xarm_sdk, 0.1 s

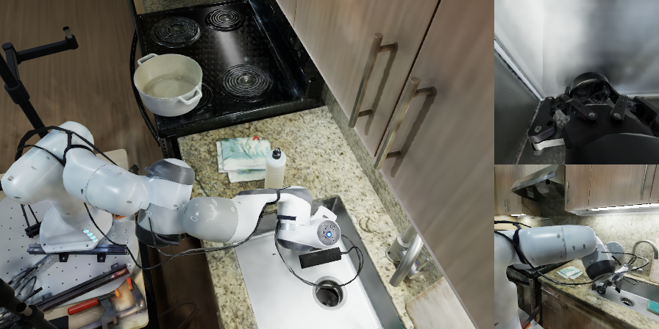R 682 -168 -152, 4 44 -90, -100 8 -1, 88. Camera 312 -738 1149, 17 57 -80, 96 -28 0
arm.set_servo_cartesian([681.6, -167.9, -151.5, -179.4, 25.9, -94.1])
arm.set_gripper_position(850)

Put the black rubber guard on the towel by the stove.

arm.set_servo_cartesian([679.2, -168.0, -150.7, -180.1, 24.2, -95.3])
arm.set_gripper_position(847)
